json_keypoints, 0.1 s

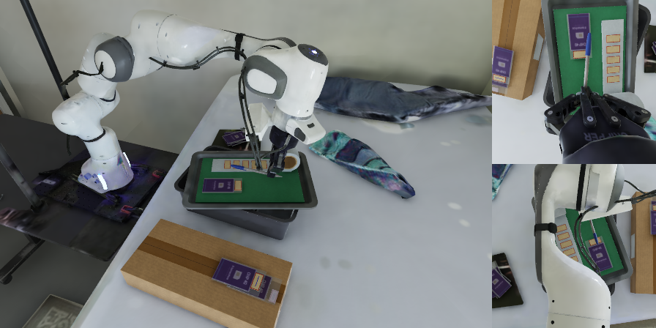R 678 -72 182, -20 -2 -98, -24 97 3, 7. Camera 805 -671 714, -25 73 -64, 95 32 0
{"arm": {"points": [702.4, -69.8, 299.1, 681.4, -85.1, 181.2, 675.0, -58.8, 182.1]}}

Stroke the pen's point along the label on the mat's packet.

{"arm": {"points": [690.6, -83.9, 301.9, 645.9, -105.9, 192.3, 641.1, -86.5, 192.2]}}
